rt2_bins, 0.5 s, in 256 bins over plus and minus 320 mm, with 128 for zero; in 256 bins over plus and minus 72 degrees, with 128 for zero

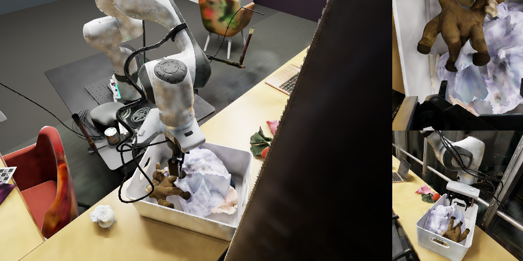R 625 -103 230, 3 2 -100, -62 78 0, 87. Camera 964 -311 827, -53 41 -74, 61 79 0

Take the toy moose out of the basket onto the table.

0 128 127 128 129 128 127 5
